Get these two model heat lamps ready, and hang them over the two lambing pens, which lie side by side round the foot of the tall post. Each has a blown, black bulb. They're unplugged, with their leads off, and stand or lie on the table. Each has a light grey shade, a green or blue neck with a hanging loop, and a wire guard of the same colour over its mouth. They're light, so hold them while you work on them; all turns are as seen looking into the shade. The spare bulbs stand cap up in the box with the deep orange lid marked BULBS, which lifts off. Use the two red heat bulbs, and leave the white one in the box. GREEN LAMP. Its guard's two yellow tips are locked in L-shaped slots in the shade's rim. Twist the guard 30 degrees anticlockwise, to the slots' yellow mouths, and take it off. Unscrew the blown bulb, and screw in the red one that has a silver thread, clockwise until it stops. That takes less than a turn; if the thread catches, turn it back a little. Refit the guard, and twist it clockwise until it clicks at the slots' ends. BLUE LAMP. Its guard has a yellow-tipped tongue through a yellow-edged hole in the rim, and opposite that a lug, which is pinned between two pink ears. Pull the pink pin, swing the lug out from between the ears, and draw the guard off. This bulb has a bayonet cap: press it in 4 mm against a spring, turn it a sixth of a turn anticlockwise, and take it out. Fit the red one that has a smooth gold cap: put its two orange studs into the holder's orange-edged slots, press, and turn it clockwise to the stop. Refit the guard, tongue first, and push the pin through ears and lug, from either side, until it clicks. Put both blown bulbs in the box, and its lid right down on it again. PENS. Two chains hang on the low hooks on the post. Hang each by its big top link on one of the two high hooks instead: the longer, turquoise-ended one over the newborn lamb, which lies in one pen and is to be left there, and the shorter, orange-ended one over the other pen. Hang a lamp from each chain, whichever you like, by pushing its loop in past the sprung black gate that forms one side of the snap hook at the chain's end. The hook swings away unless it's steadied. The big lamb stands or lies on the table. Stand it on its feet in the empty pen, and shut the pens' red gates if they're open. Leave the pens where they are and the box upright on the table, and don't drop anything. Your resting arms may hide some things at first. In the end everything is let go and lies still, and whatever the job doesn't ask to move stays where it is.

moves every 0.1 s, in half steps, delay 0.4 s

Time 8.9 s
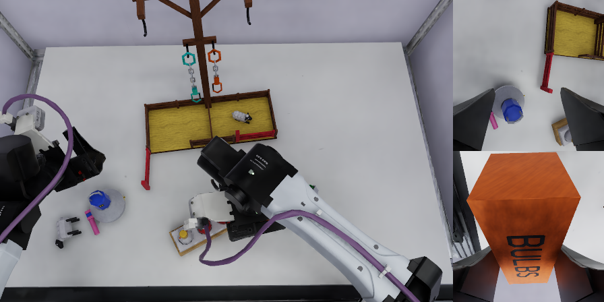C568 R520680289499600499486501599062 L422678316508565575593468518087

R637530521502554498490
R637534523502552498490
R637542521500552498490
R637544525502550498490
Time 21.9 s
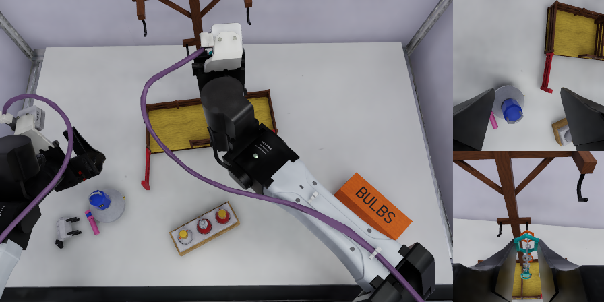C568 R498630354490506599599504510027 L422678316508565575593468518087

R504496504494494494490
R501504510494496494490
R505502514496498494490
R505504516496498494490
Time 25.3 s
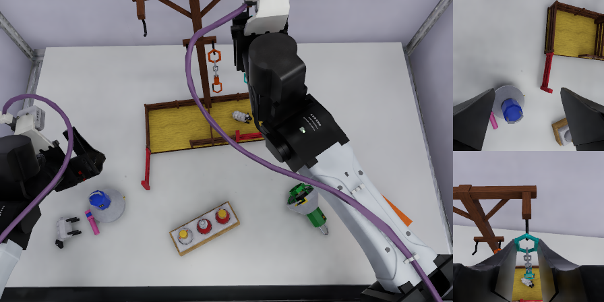C568 R511620360489508599599502511027 L422678316508565575593468518087

R495504516
R495504516
R497512514
R495518510
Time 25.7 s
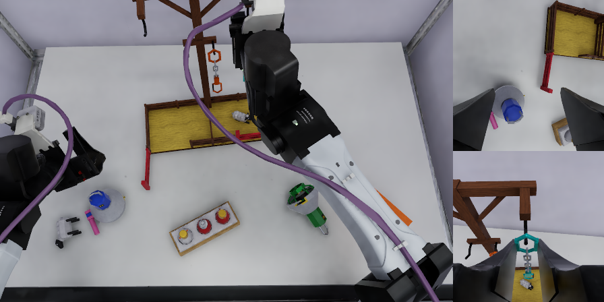C568 R510624364490509599600501509027 L422678316508565575593468518087

R496522508
R496514506
R496500504
R498496502
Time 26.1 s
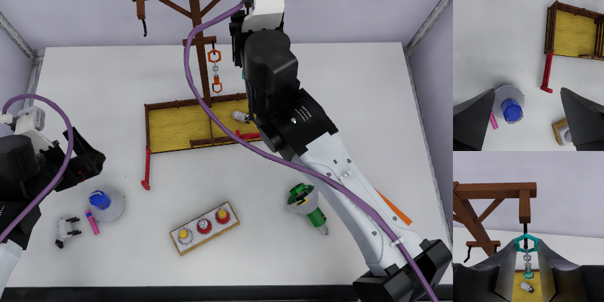C568 R510625365490508599600502509027 L422678316508565575593468518087

R498496502
R498496502
R498494502
R498496500
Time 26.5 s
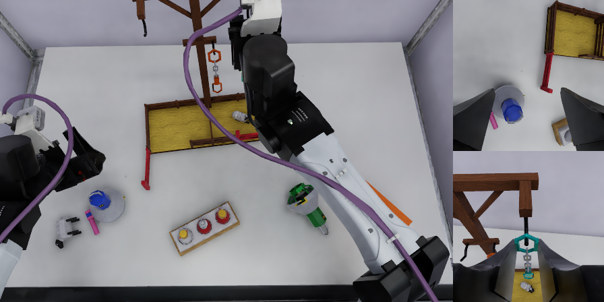C568 R510628366490508599600502510027 L422678316508565575593468518087

R500496500
hold
hold
hold
hold
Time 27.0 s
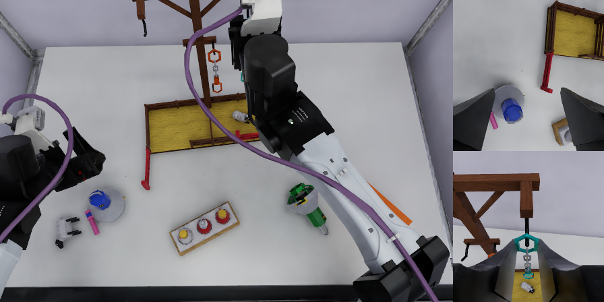C568 R510628366489508599599502511027 L422678316508565575593468518087

hold
R500498498500500500522
R500496498500500500522
R500496498500500500520
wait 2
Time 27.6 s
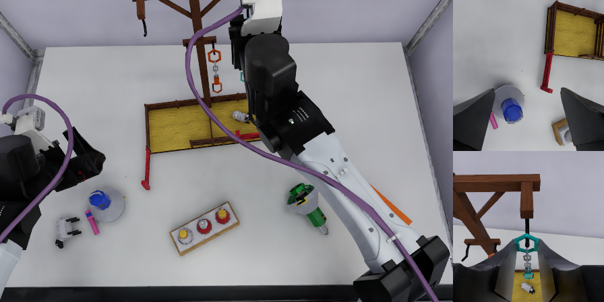C568 R510627366488508599599502511027 L422678316508565575593468518087

hold
hold
R502500458 L473528489483482487500
R504500418 L445556477463464474500
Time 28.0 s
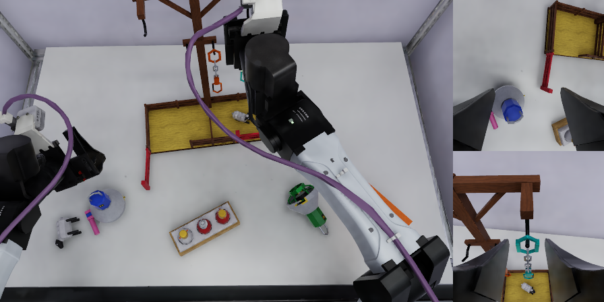C568 R510627366488508599599502511048 L422678316508565575593468518087

R520508385494500498500 L426578464448448463494
R533492370494502498500 L424584452442440457494
R565498379486506491500 L441568445445438451493
R596530393471510482500 L451554441449436449500
R607568404455512476500 L457546440451434447492
R609598404443512473500 L463542436451434447493
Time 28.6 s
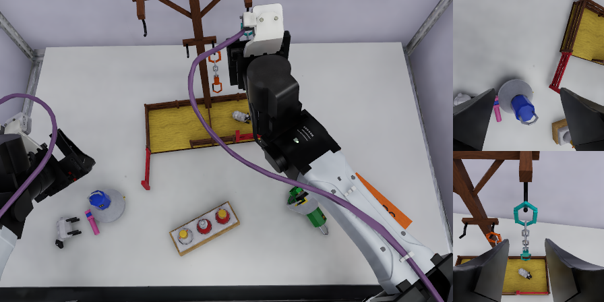C568 R511632356488512599599500512048 L413687314502576564585465540084

R613612402437512475500 L470536434451432447494
R612616396433510478500 L475530435453432445500
R610610390433508486500 L481522435453430445500
R608606386432508492500 L486516433455428445500
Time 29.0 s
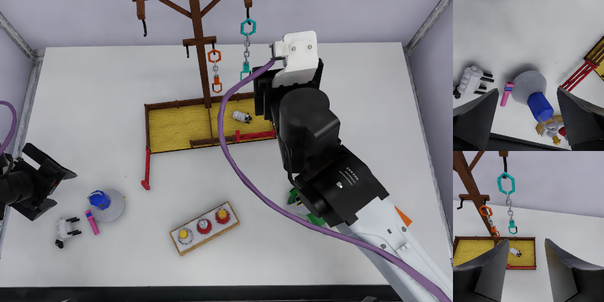C568 R523629339490519598599496511048 L403696306502590543557463573076

R605606381432508498500 L491510435455428443500
R601606379430506502500 L493504438455426443500
R597604377429506508500 L511524451463440452500
R593602377431506514500 L526544465470454460500
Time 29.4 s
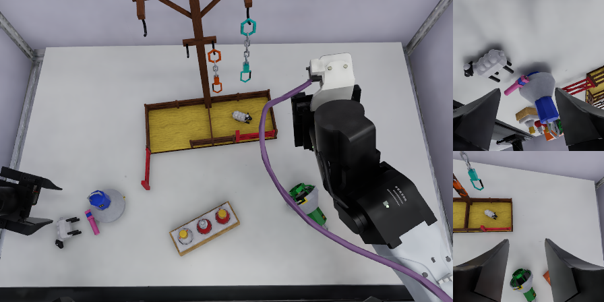C568 R541640327499544590599489506048 L396702299512596525520473594072

R587600375431504518500 L535536480480472471500
R583596374433502522500 L533524484485484479500
R545570404449496517500 L521506491493490486500
R509548436465490514500 L516500493495494490500
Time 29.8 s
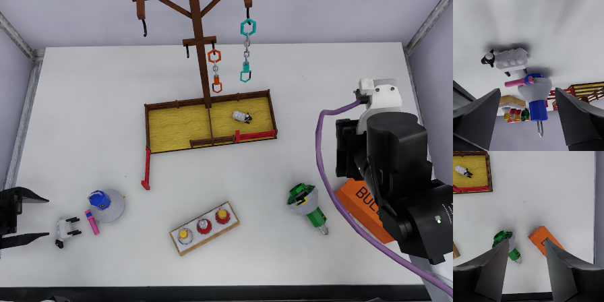C568 R560651313505566575600492500048 L391706292525596514483490598072

R480528463479484509500 L519500489495494490500
R481520477486488507500 L519500489495496490500
R487518479488492503500 L519500487495498490500
R489516481490494503500 L515498489494498492500
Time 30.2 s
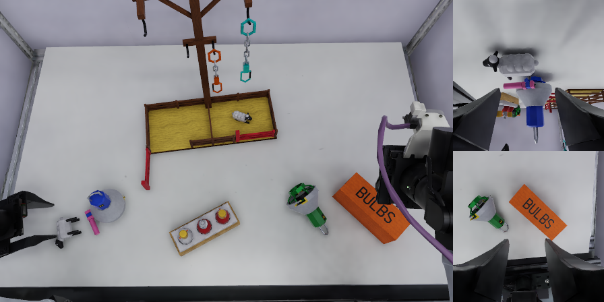C568 R576662299506583556600499492048 L393709291530595512475496597072

R493514484490496501500 L511498491494500494500
R495508490494498502500 L508498492496500496500
R496504496 L504500494
hold
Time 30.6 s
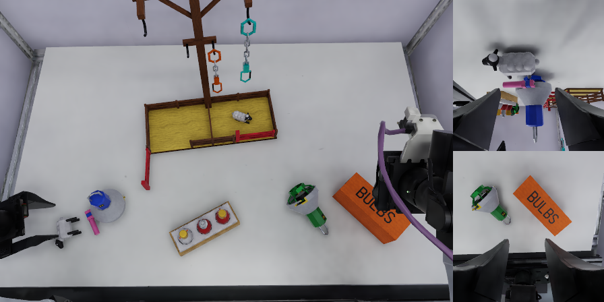C568 R574663297501585552600501497048 L394709291532594512473497596072

hold
hold
hold
hold
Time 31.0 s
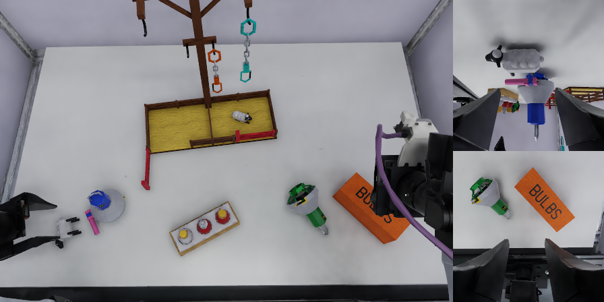C568 R574665295499587549600502498048 L395709290534593510473499596072

L510516497
L520530493
L520530495504500502500
L512526507508498504500
L503522518512498509500
L497514520512498509500
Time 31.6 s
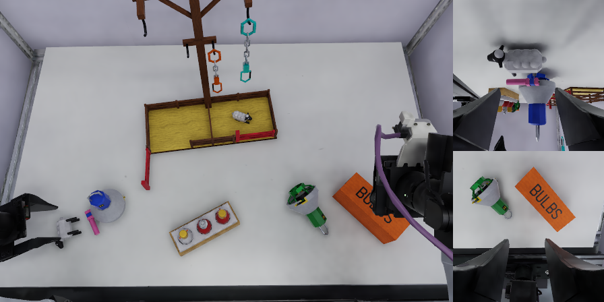C568 R573665295499587549600502498048 L396710289535593509473501596072

L497514520512500509500
L495512522512500509500
L497514520510500507500
L497514520508500506500
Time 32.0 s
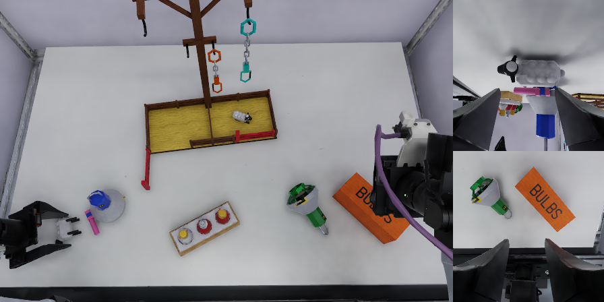C568 R573665295499587549600502498048 L400715286537593507473503596072

L497516518508498506500
L499518516506498506500
L499520516506498504500
L497514516506500504500
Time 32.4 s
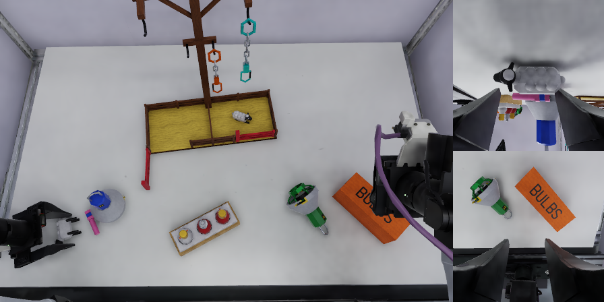C568 R573665295499587549600502498048 L401717287536593509473501596072

L493508516506500504500
L493502514506500504500
L493502514504500504500
L495502514
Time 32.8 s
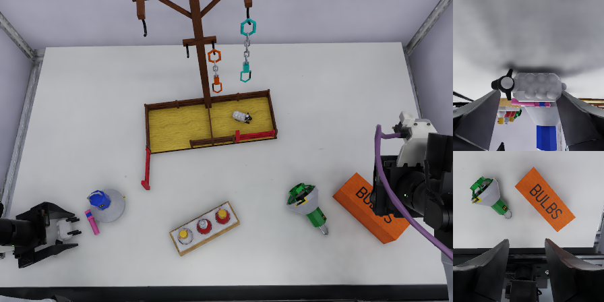C568 R573665295499587549600502498048 L402720287535593510472500596072

L495502514
L493500512
L494500508
L494500506
L496498504
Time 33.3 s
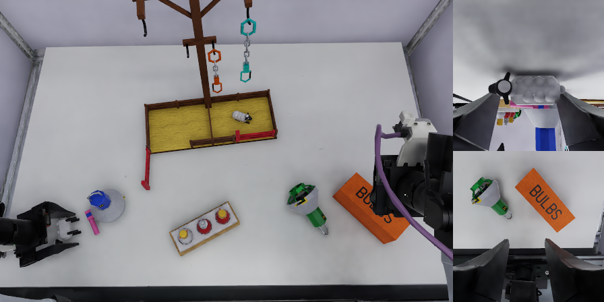C568 R573665295499587550600502498048 L402721288535593510473500596072

L496498502
hold
hold
hold
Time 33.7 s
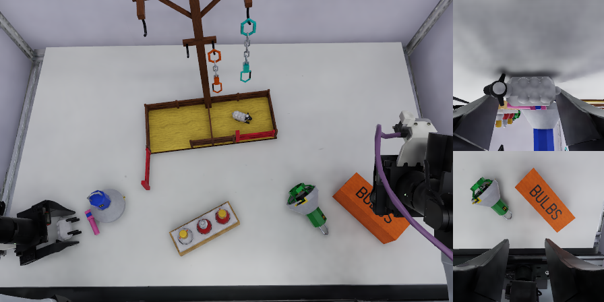C568 R573665295499587550600502498048 L402721289534593511472498596072

hold
hold
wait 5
L502500498500500500460
L502500498500500500460
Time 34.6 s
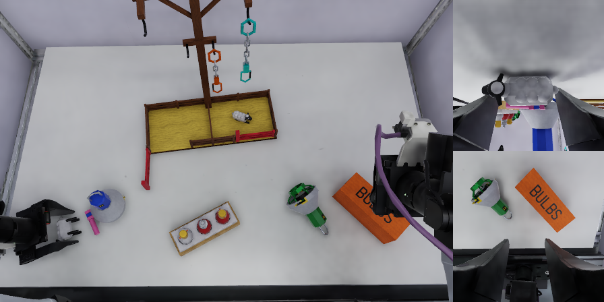C568 R573665295499587550600502498048 L401721289534593512472498596072

L502500498500500500460
L500502500500500502460
L500502500500500500460
L500502500500500500460
L500502500
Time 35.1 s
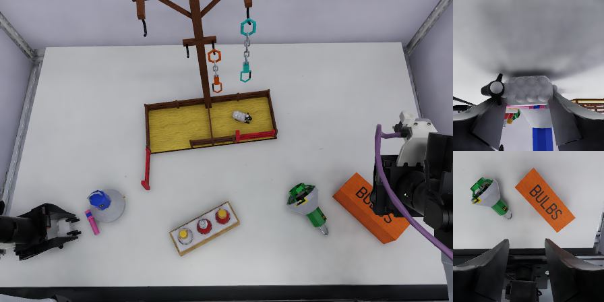C568 R573665295499587550600502498048 L402720289534593512472498596053

L500502500
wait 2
L498456498
L498410498
L495404526509522517490
L493412552518544533490
L502456572522564543490
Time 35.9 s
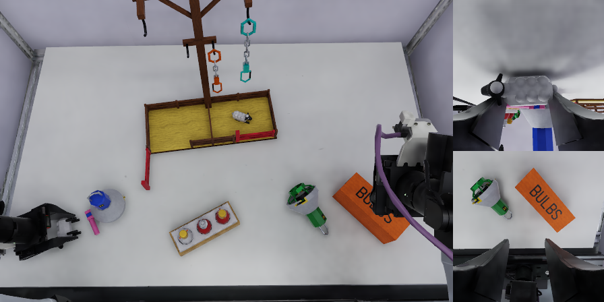C568 R573665295499587550600502498048 L401720289534593512472498596053

L506488580523572549490
L501504594529574554490
L496510612535574558490
L503504634541574560490
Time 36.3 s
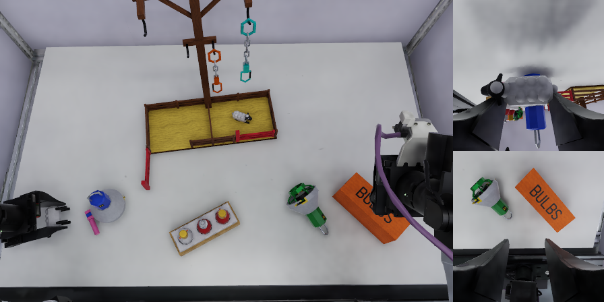C568 R573665295499587550600502498048 L400709295525596515484489598052

L508496649547574563490
L524486658551572561490
L533480660553568561490
L548474657555564557490
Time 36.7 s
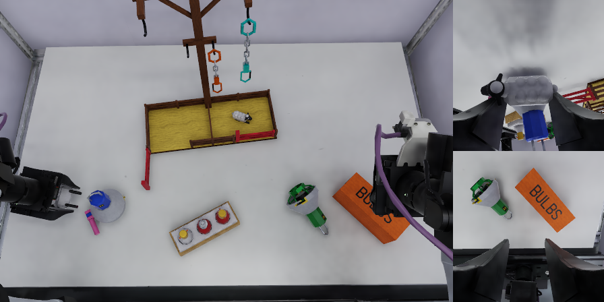C568 R573665295499587550600502498048 L405710306510598519524479595052

L558466655557560555490
L570458648559554551490
L578450646561550549490
L591442637562544545490
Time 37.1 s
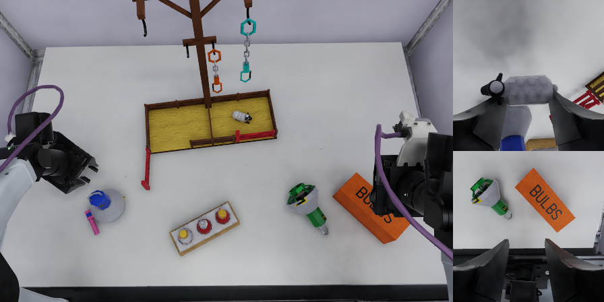C568 R573665295499587550600502498048 L412711324496593536563474573052

L597438631564542544490
L608432618564538540490
L614428608564534536490
L621424595564530530490
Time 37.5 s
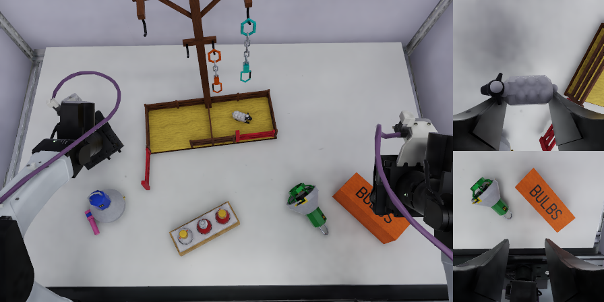C568 R573665295499587550600502498048 L425712339491582556587478545052

L630420585567528526490
L646436584565532512490
L660454583562536499490
L634482577551532489490
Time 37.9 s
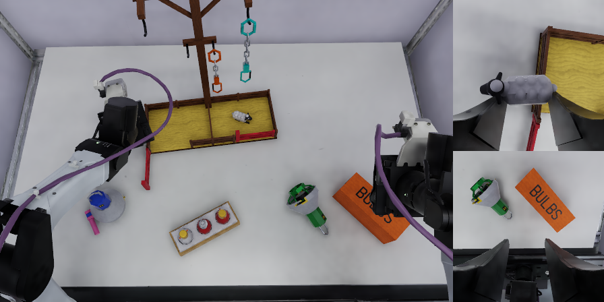C568 R573665295499587550600502498048 L440710350490568573597491522051

L603508566539526484490
L576510546525522483490
L559510527515520487490
L553508511507520488490
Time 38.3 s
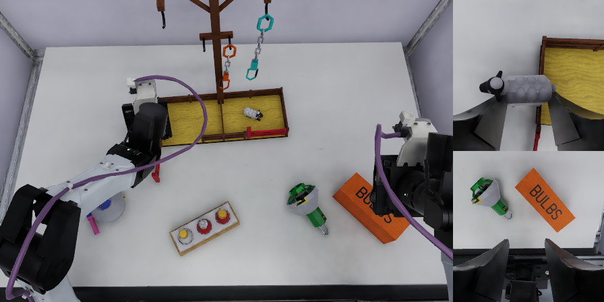C568 R573665295499587550600502498048 L450710357485550585599506514051

L552508507505520490490
L550508505503520490490
L550510505503520490490
L550510505503520490490
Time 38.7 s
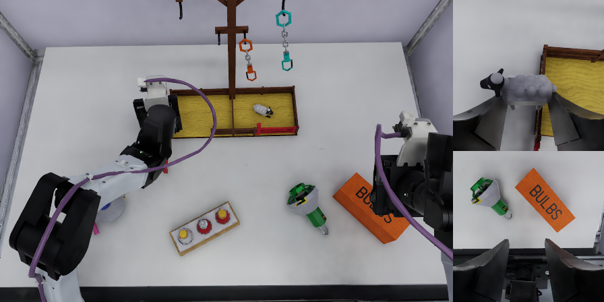C568 R573665295499587550600502498048 L455710364488540591599502512050

L550510505503520490490
L550510505503520490490
L550510505503520490490
L552510505503520490490
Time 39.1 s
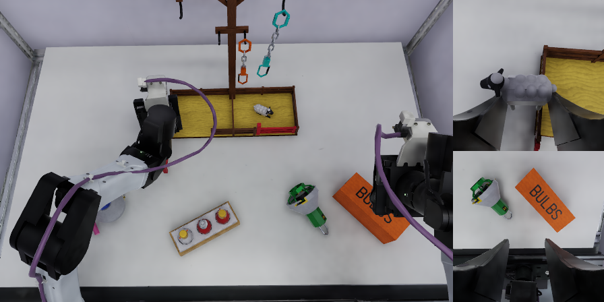C568 R573665295499587550600502498048 L455710364489539591599502512050

L552510505503520490490
L550510505503520490490
L550510505503520490490
L550510505503520488490
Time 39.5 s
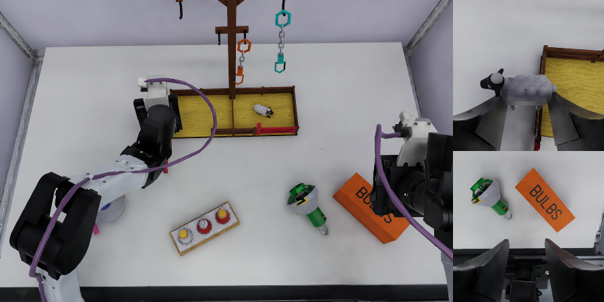C568 R573665295499587550600502498048 L455710364489539591599502511050

L552510505503520488490
L550510505503518488490
L550510505503518488490
L550510505503518488490
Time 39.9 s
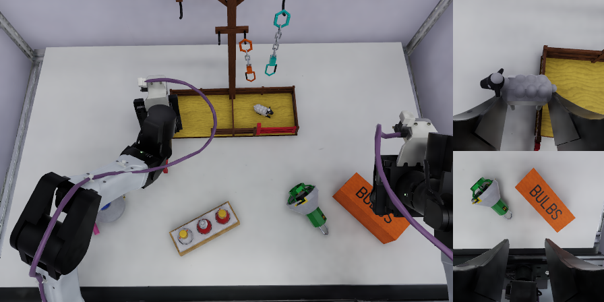C568 R573665295499587550600502498048 L455710364489539591599503511050

L550510505503520488490
L550510505503520488490
L550510505503518488490
L550510503503518488490
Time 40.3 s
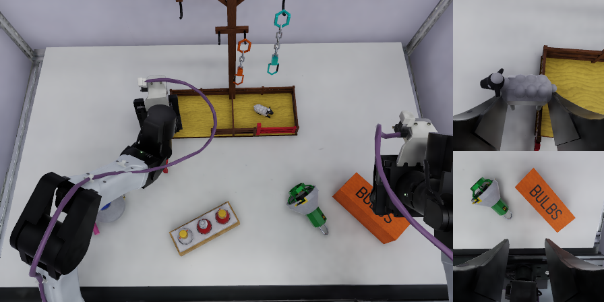C568 R573665295499587550600502498048 L455710364489539591599503511050

L550510505503518488490
L550510503503520488490
L550510503503520488490
L550510505503518488490
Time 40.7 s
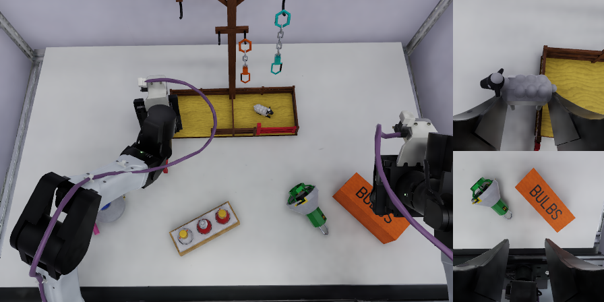C568 R573665295499587550600502498048 L455710364489539591599502511050

L550510503503520490490
L550510503503518488490
L550510505503518488490
L550510503503520488490
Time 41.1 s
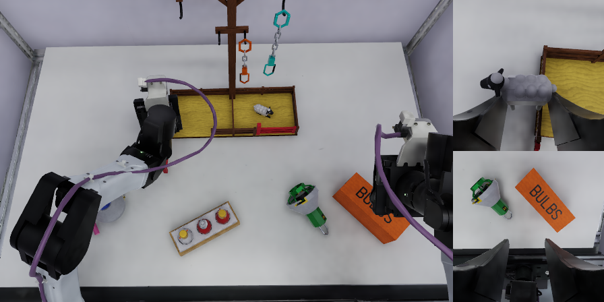C568 R573665295499587550600502498048 L455710364489539591599502511050

L550510503503520488490
L550510503503520488490
L550510503503518488490
L550510503503520488490
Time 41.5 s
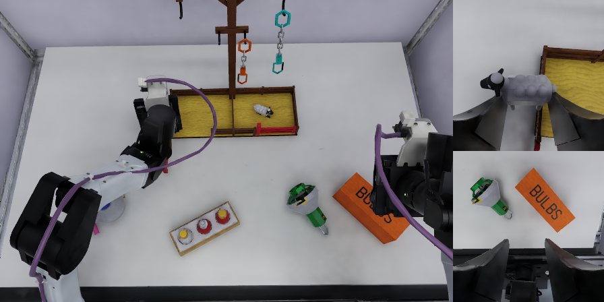C568 R573665295499587550600502498048 L455710364489539591599503511050

L550510503503520488490
L550510503503520488490
L550510503503518488490
L550510503503518488490
L550510505503518488490
L550510503503520488490
L550510503503520488490
L550510503503520488490
L550510503503520488490
L550510503503520488490
L550510503503520488490
L550510503503518488490
L550510503503520488490
L522506501500510494490
L492502498500500500490
L478484499
L466468498
L446454495500506496490
L426438494502512492490
L440434499506510492490
L440436505513518489490
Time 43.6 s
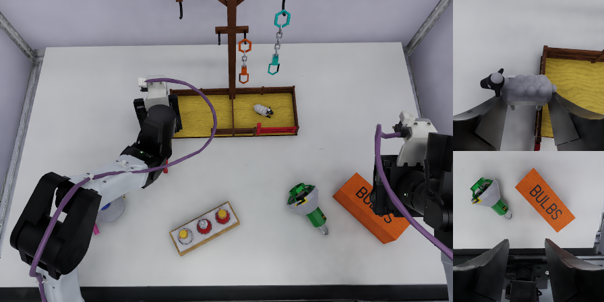C568 R573665295499587550600502498048 L455710364489539591599502511050

L446446505517528485490
L444460499517532485490
L432454506523532485490
L435438515531536484490
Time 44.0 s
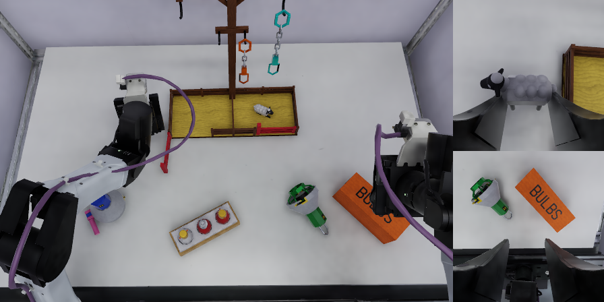C568 R573665295499587550600502498048 L444708363490544589599501511050

L449430517535538486490
L447430515539540488490
L445432513542542492490
L451438511542542494490
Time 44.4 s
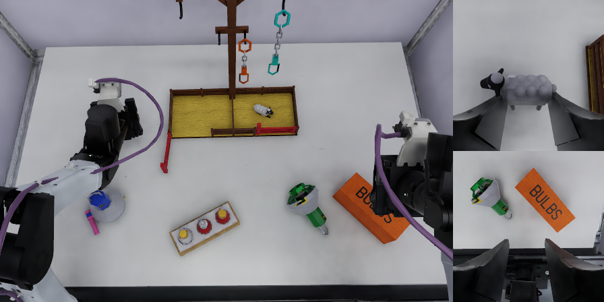C568 R573665295499587550600502498048 L431711360501547588600494503050

L445448511542542498490
L445464509542544500490
L452480503538542504490
L460492502534538506490
